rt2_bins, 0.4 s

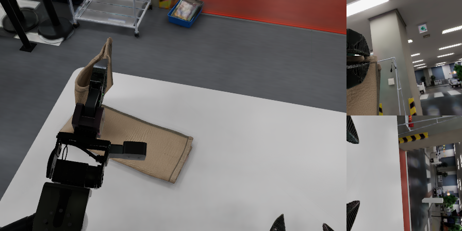R 418 -192 110, 96 8 -28, 6 -100 -7, 93. L 559 326 337, 97 14 19, 15 23 -96, 10. Camera 134 49 831, 55 15 -82, 26 -97 0

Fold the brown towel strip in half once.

0 128 128 128 128 128 128 0 123 102 101 137 128 128 255
